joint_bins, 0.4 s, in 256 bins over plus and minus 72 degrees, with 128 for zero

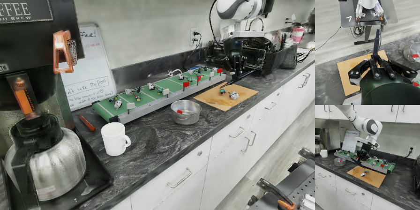R joints -26 26 20 -96 -4 93 1, 524 -75 127, -46 11 -88, 14 99 6, 20. Camera 46 625 425, 75 -45 -49, -52 -86 -1

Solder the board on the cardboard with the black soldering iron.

128 128 128 128 128 128 128 0
